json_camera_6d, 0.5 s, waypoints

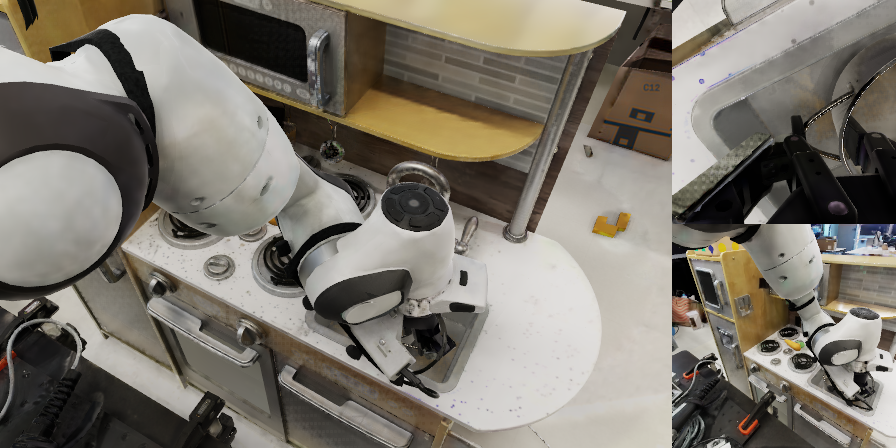R 122 176 856, 12 58 81, -57 -63 53, 33. Camera 832, 0 -65 -76
{"arm": {"position": [0.122, 0.176, 0.856], "rotation": [-0.815, 0.520, -0.255, -0.568, -0.630, 0.530], "gripper": 0.033}}

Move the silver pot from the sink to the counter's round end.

{"arm": {"position": [0.118, 0.136, 0.801], "rotation": [-0.817, 0.514, -0.263, -0.566, -0.627, 0.535], "gripper": 0.000}}
